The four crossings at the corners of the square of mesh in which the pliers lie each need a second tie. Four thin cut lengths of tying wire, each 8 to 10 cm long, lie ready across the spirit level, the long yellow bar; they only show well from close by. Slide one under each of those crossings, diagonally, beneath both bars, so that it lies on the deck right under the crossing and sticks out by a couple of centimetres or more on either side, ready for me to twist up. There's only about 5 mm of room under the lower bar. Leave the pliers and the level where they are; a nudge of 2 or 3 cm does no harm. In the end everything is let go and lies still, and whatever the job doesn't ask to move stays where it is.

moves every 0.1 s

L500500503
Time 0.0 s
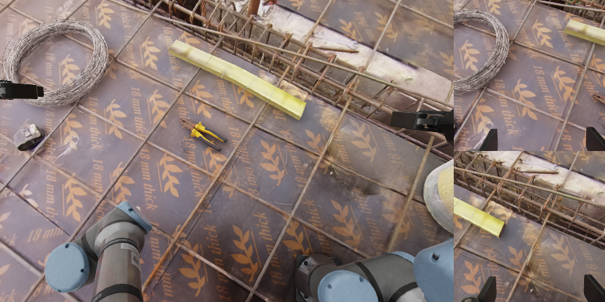C573 R590614302506587549600499491088 L387613322504587548600501490087

L500501510498503500500
L500503522497506500500
L501506538495509500500
L505511556493513500500
L512520574491517501500
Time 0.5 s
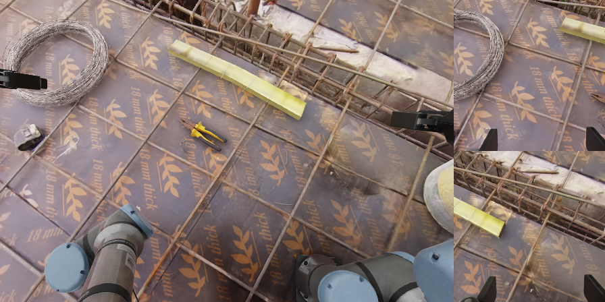C573 R590614302506587549600499491088 L388614330508589544599500483087

L522532591489520502500
L536546605487523503500
L532540585490518503500
L547553592489519504500
L564568596489521505500
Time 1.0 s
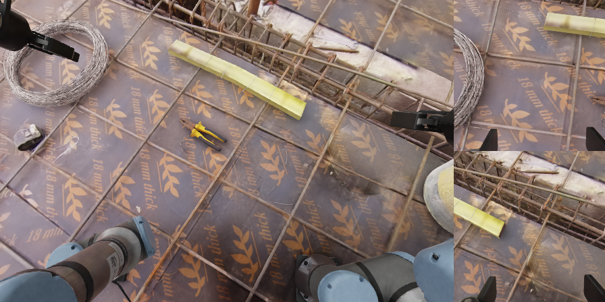C573 R590614302506587549600499491088 L396626357513594531593499463087

L555557577491517504500
L573574582491519505500
L590589582490521506500
L575574564492517505500
L592590563492518506500
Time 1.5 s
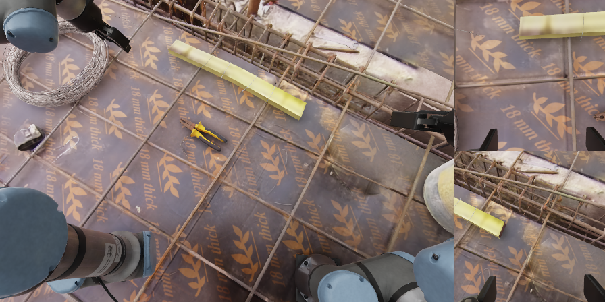C573 R590614302506587549600499491088 L418648382513597518584499445087

L569567543494513504500
L585582542494515505500
L596593537494517506500
L579577528495514505500
L585584523495514506500
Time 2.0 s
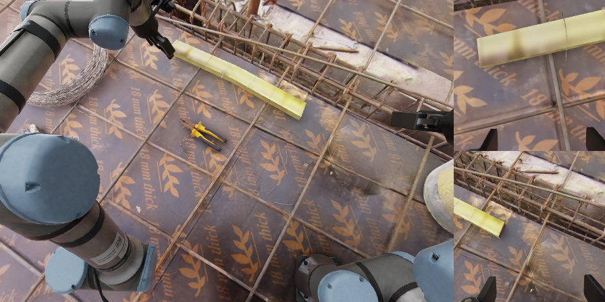C573 R590614302506587549600499491088 L443673394510599510574499433087

L582582516495513506500
L577577511496512506500
L563563507497510504500
L543543504498507503500
L526526502499504502500
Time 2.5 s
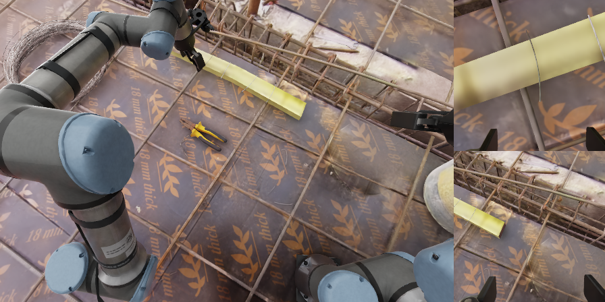C573 R590614302506587549600499491088 L464694397506600505566499425087

L514513502
L507506501
L503502501
L502501501
hold
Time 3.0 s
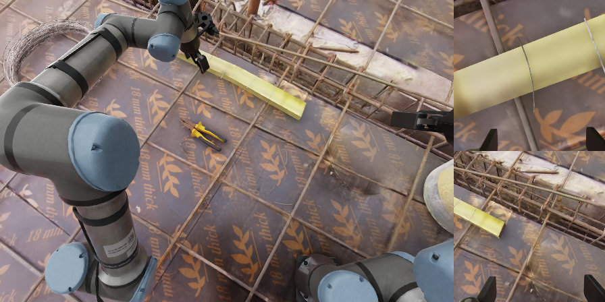C573 R590614302506587549600499491088 L466696397505600504565500424087

hold
hold
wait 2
L500503501500500500460
L500507502500500500460
L501512504500500500460
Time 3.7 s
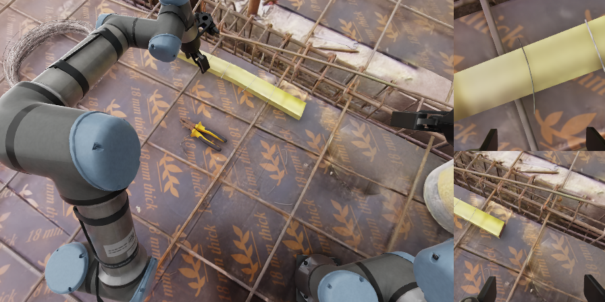C573 R590614302506587549600499491088 L466697397505600504565500424083

L501516505
L502517506500501500460
L502518506500501500460
L502516505500501500465
L502515505500501500469
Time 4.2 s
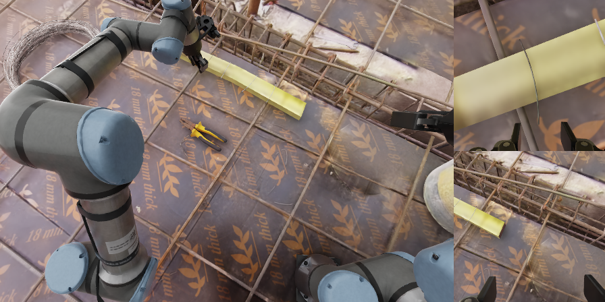C573 R590614302506587549600499491088 L467702399505600504565500424038

L502512504500501500472
L502510503500500500483
L501507502500500500493
L501505501
L500503501499500500493
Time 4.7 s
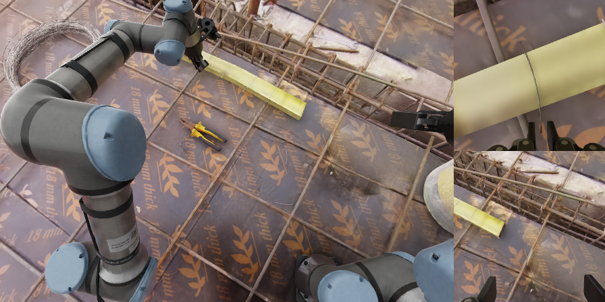C573 R590614302506587549600499491088 L467704400505600504564500423015

L500501500499500500493
L500500500500500500485
L500500499500500500486
L500499499500500500488
L500499500500500500491
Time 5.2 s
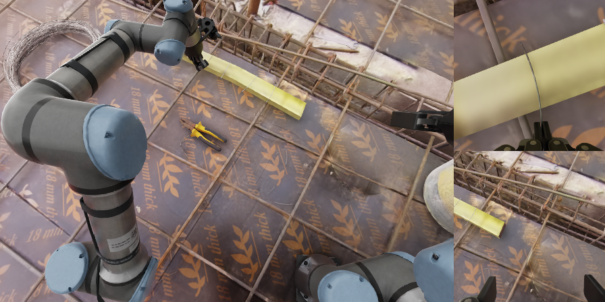C573 R590614302506587549600499491088 L467704400505600504564500424003

L500497499500500500495
L500496499
L499489499500503500500
L499483499500506501500
L495474497500511501499
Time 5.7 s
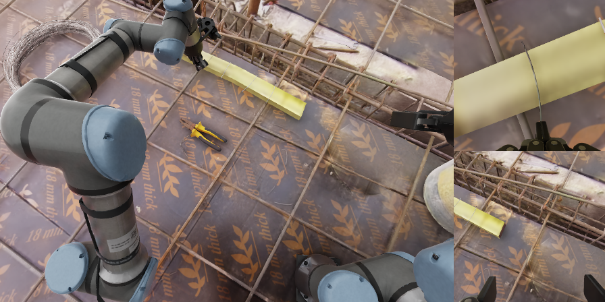C573 R590614302506587549600499491088 L467703400505600504563500422001

L491466495500514502499
L483460490499517502499
L477457486499518502499
L480466489499514502499
L485476492500510501499
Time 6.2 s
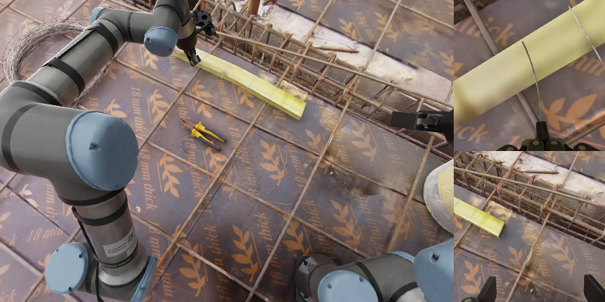C573 R590614302506587549600499491088 L463692397504600502549500413001

L491486495500506501499
L495492497
L497495499
L498497499
L498498500
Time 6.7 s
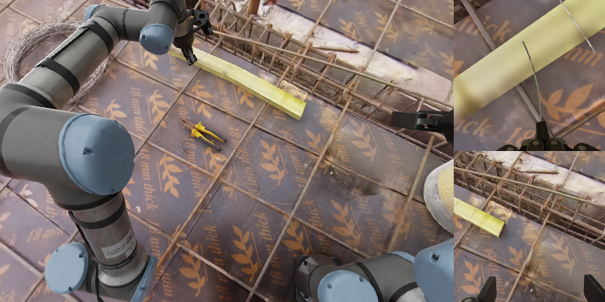C573 R590614302506587549600499491088 L461690396503600502546500411001

hold
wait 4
L495504498
L479511492500504500499
L457521481500509501499
L435530468500515502499
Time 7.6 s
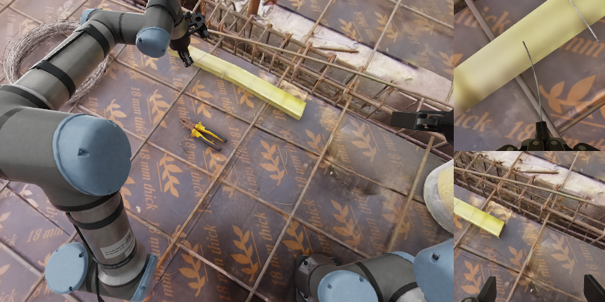C573 R590614302506587549600499491088 L456692394503600502543500410001

L417539454499520502499
L409544442499522503499
L410545434499523502499
L421541435499521502499
L440532445499516502499
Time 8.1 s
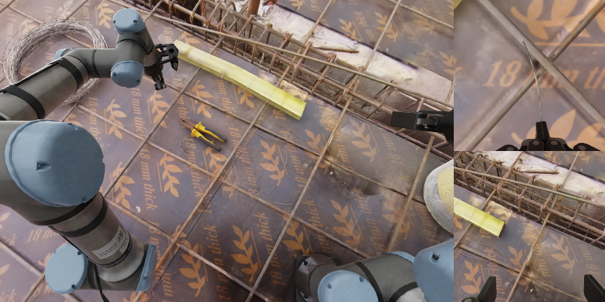C573 R590614302506587549600499491088 L431704378501600500523500403001

L461521462499511501499
L478512477499506501499
L489506488500504500499
L495503495
L498501498
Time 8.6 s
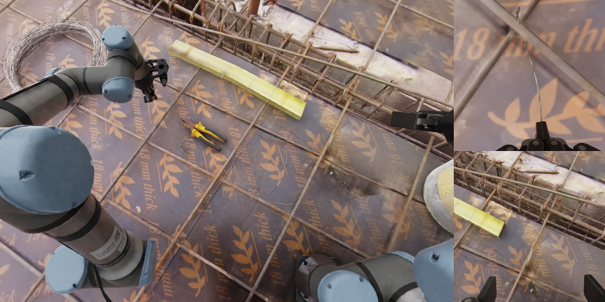C573 R590614302506587549600499491088 L423709370500600500516500401001

hold
hold
hold
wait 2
L501505501
L501510502500499500499
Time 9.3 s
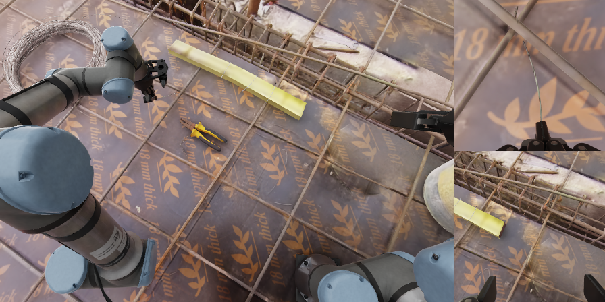C573 R590614302506587549600499491088 L423709370500600500515500401001

L502516503
L503521503
L503523503
L504522503499499500499
L503520503
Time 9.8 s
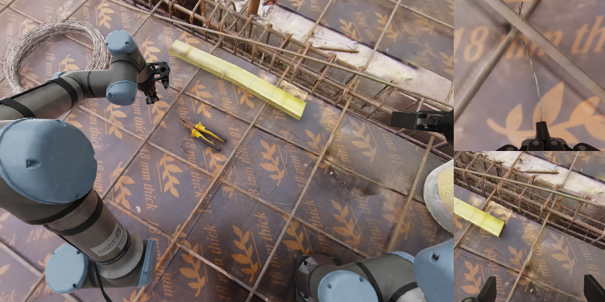C573 R590614302506587549600499491088 L424714371500600500516500401001

L503517502
L504512503
L505508503
L509504505
L513503506
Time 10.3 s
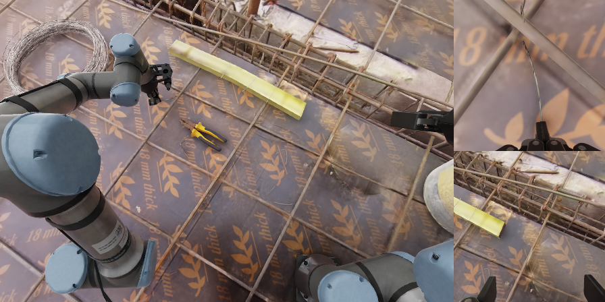C573 R590614302506587549600499491088 L425717372500600500516500401001

L516502507
L519502508
L520501509
L521501509
L522501509
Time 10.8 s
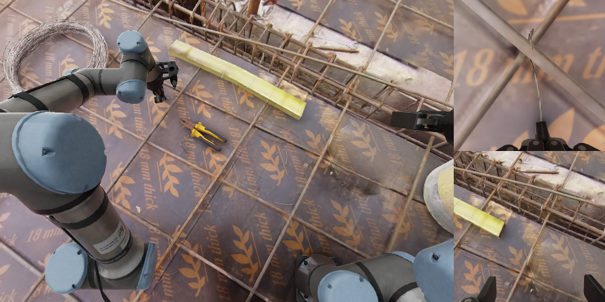C573 R590614302506587549600499491088 L430717375500600500516500401001

L522501509
L522502509
L521502509
L518502508
L515501506
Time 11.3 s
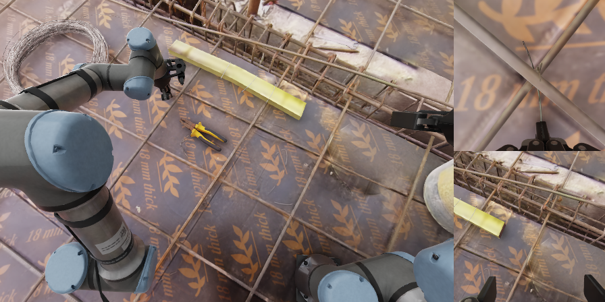C573 R590614302506587549600499491088 L436717377500600500516500401001

L512501505
L509501503
L506501502500500500514
L504501501500500500507
L503500501500500500507
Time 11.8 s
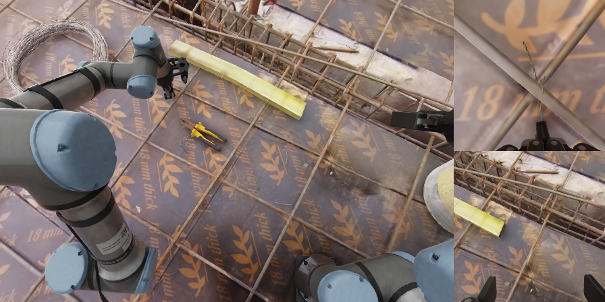C573 R590614302506587549600499491088 L438717378500600500516500401003

L502500501500500500507
L501496501
L501493500
L501482500
L500471500
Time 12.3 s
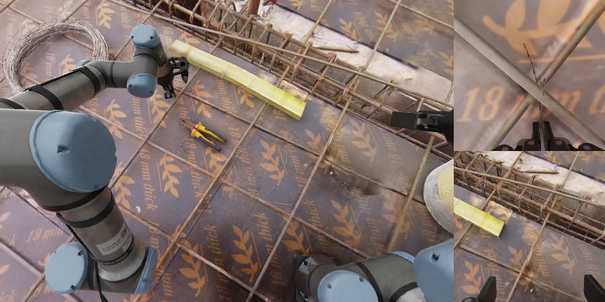C573 R590614302506587549600499491088 L439716378500600500516499401008

L502465500500496500500
L503463500501491499500
L513458499501485499508
L523454498501479498508
L521463498501482498508
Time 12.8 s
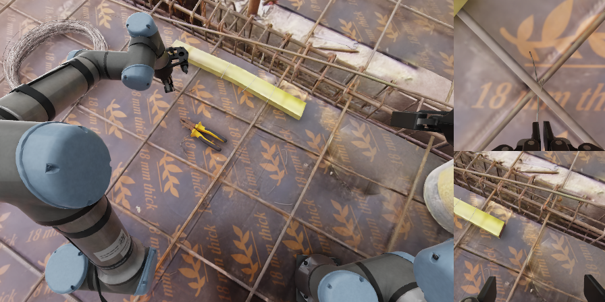C573 R590614302506587549600499491088 L442704378501600500527500404009

L516473498501487498508
L510484499501493499500
L505491499500496499500
L502495499
L501497500
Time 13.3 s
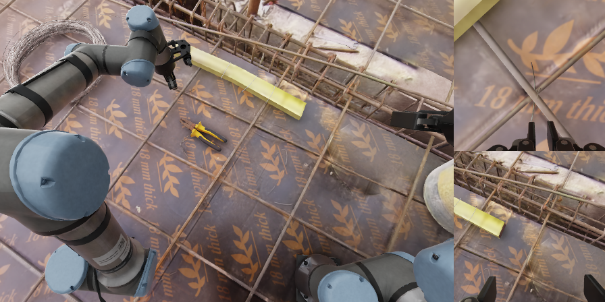C573 R590614302506587549600499491088 L445699378503600501536500407016

L500498500
hold
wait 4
L506500501
L524500503501497500500
L551499504501493500500
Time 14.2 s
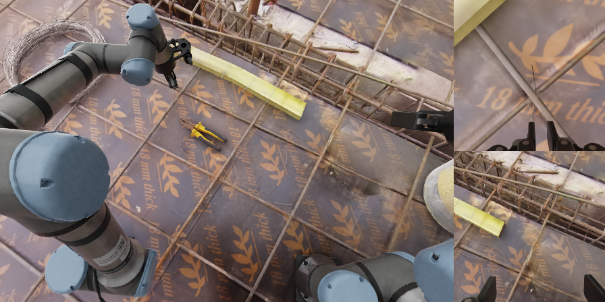C573 R590614302506587549600499491088 L447698378503600501537500407016

L583499503501489499500
L610498499501485499500
L631498493501482498500
L606499492500486499500
L611500485500485498500
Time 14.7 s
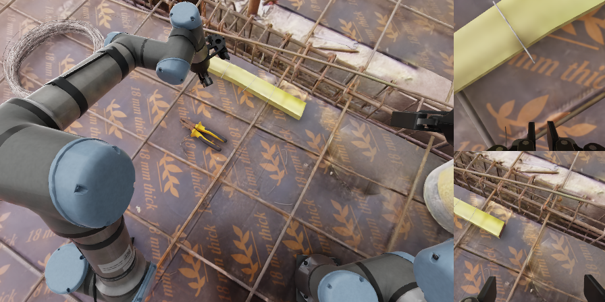C573 R590614302506587549600499491088 L477697378504600503550501413016

L608500480500486498500
L603501476500487498500
L586501478500489498500
L559502483500492499500
L536502488500495499500
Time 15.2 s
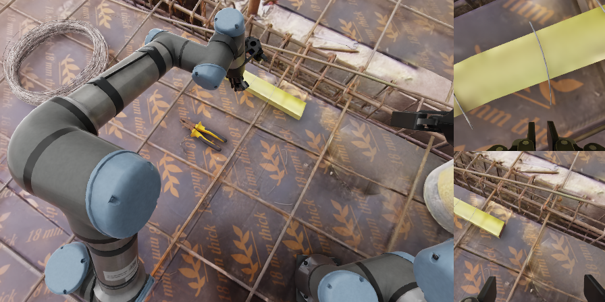C573 R590614302506587549600499491088 L504697373505600504560500420016

L519502493
L510502496
L505502498
L503502499
L502502499
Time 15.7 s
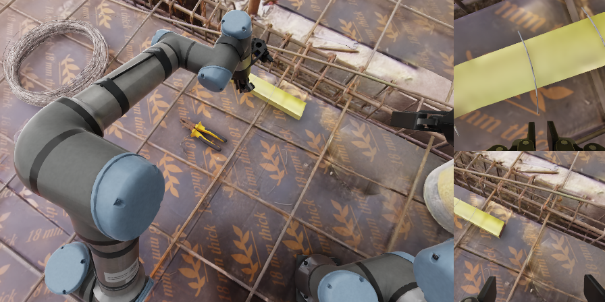C573 R590614302506587549600499491088 L507697371506600504561500421016

L501502499
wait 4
L500505502
L501509503
L502514505499499501500
L504516506
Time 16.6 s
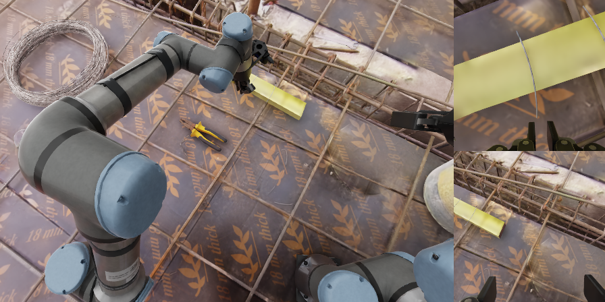C573 R590614302506587549600499491088 L508699372505600504561500421016

L504515507500498501500
L504514506
L504511505
L503509505
L502506503
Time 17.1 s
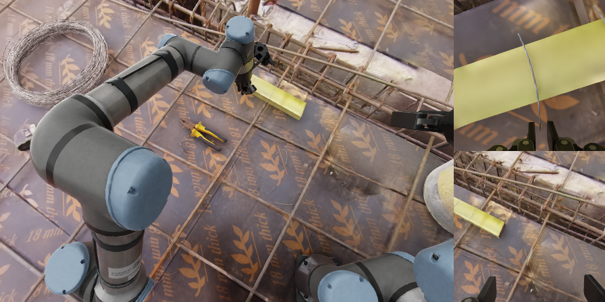C573 R590614302506587549600499491088 L509704373505600504563500422016

L501503503
L501501502500499500493
L501500502500499500493
L500499501500499500484
L500499501500500500484
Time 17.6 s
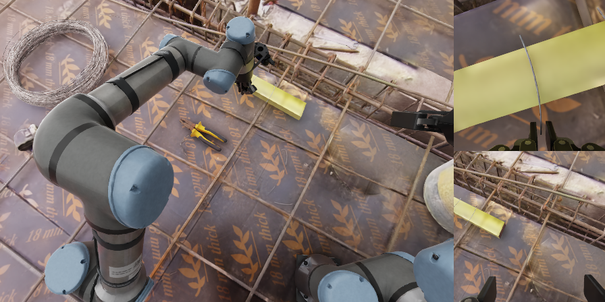C573 R590614302506587549600499491088 L509704373505600504563500422011

L500498500500500500487
L500498500500500500491
L500497500500500500495
L500495500
L499489499500505500500
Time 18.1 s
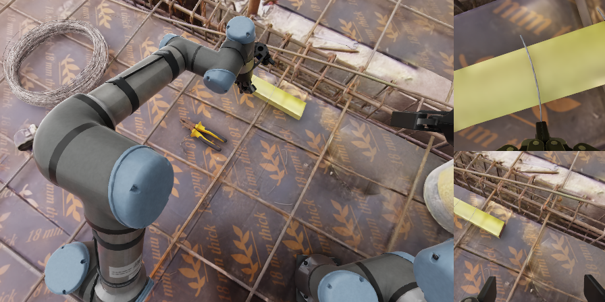C573 R590614302506587549600499491088 L509704373505600503563500422001

L499482498500509501500
L494471491500517502499
L490463484499523502499
L491468485499520502499
L493477488500515501499
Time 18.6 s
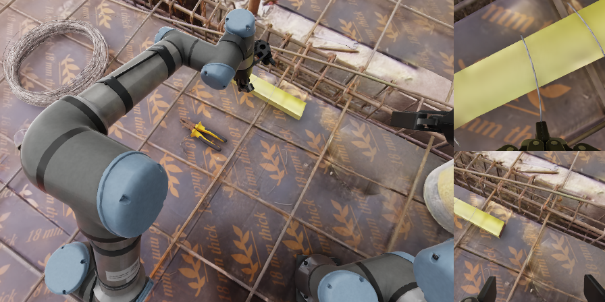C573 R590614302506587549600499491088 L508697371503600502550500413001

L495487492500509501499
L497493495500505500499
L498496497
L499497498
L499498499
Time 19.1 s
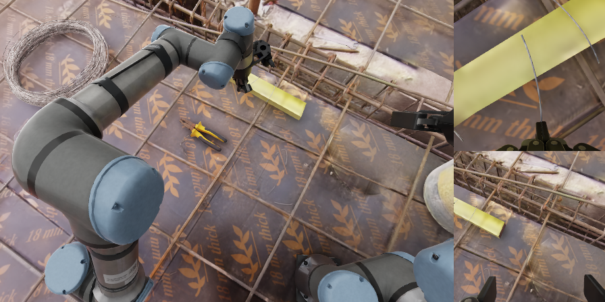C573 R590614302506587549600499491088 L507694369503600502544500410001

hold
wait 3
L499500498
L494499491500500501499
L487498480500502501499
L477496466500504501499
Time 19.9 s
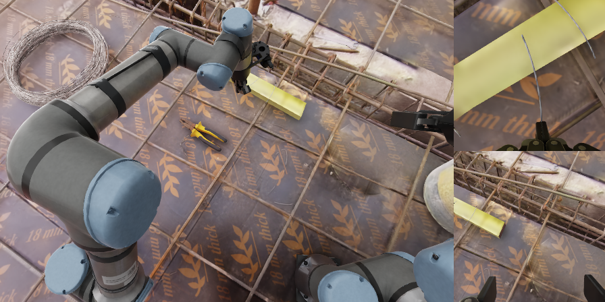C573 R590614302506587549600499491088 L505694367503600501544500410001

L467496451500507501499
L458497436500508501499
L450499422500510501499
L443503409500511501499
L437508398500512501499
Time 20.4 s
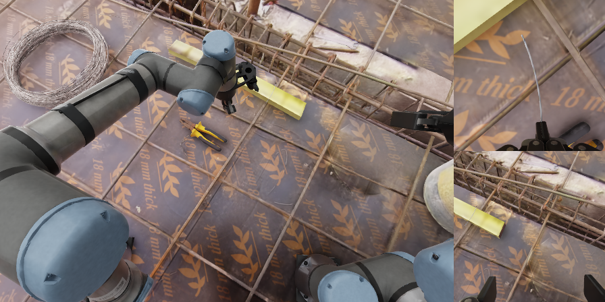C573 R590614302506587549600499491088 L492693347502600501536500407001

L434514390500513502499
L448513414500510501499
L448517411500510501499
L448521408500510501499
L445526401500510501499
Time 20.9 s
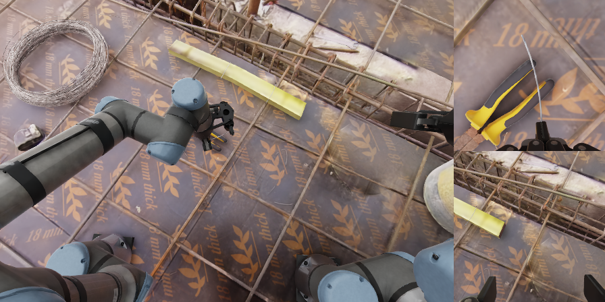C573 R590614302506587549600499491088 L475697318501600500525500403001

L444530398500510501499
L447532401499510501499
L453531411499509501499
L461528426499508501499
L472521446500506501499
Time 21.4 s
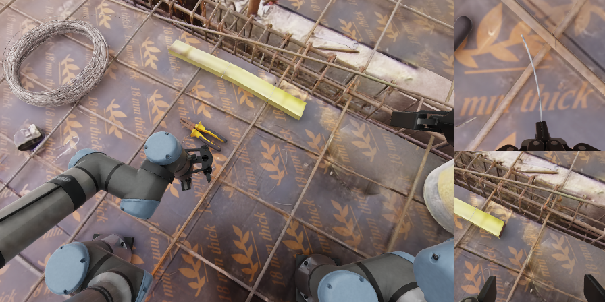C573 R590614302506587549600499491088 L460706290501600500515499401001

L482514465500504501499
L490508481
L494504490
L497502496
L499501498
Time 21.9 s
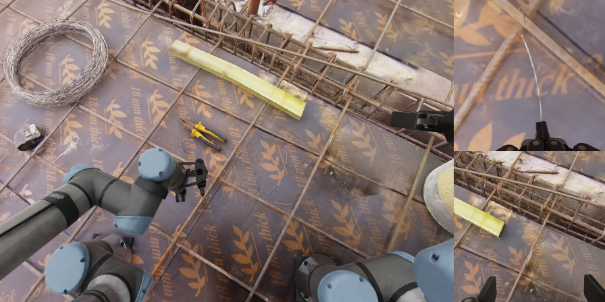C573 R590614302506587549600499491088 L457708283500600499513499401001

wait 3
L501506500
L502511500
L503516499
L503520499500499500499
L503521499
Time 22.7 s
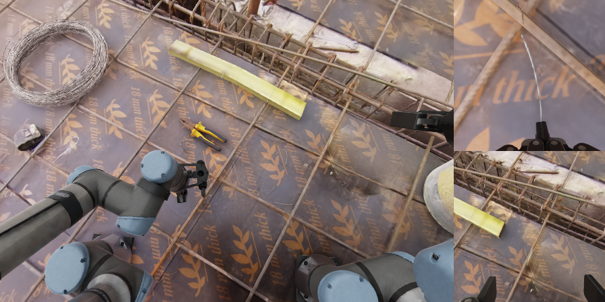C573 R590614302506587549600499491088 L457712283500600500513500401001

L503521499
L503518499
L502515499
L504511500
L505507501
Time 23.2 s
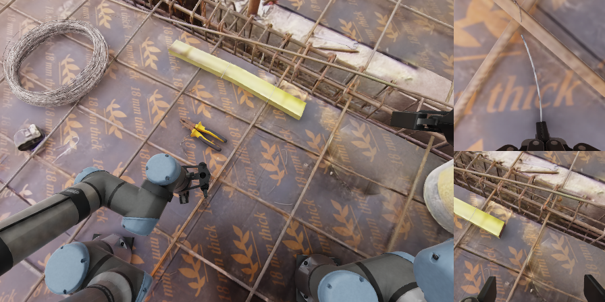C573 R590614302506587549600499491088 L458717283500600500513500401001

L509504503
L512502505
L517500508
L519500509
L521500510
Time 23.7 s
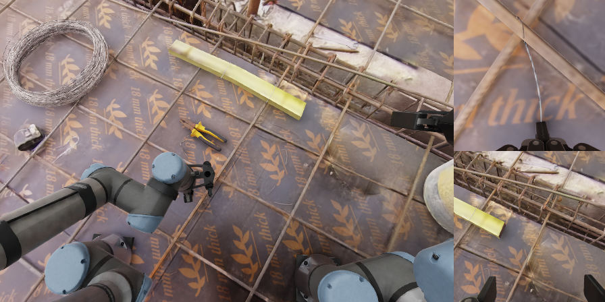C573 R590614302506587549600499491088 L462717284500600500513500401001

L523500510
L523500511
L524500511
L522500510
L521500509
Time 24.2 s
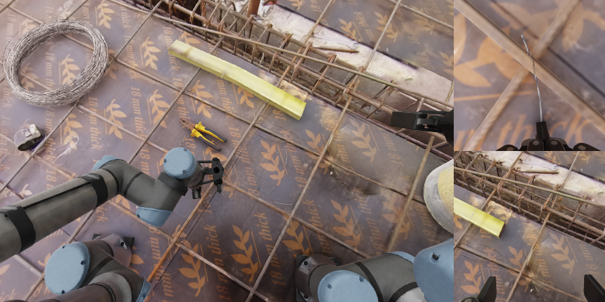C573 R590614302506587549600499491088 L468717287500600500513500401001

L518500508
L516500507
L512500505
L509500504
L506499503500499500514
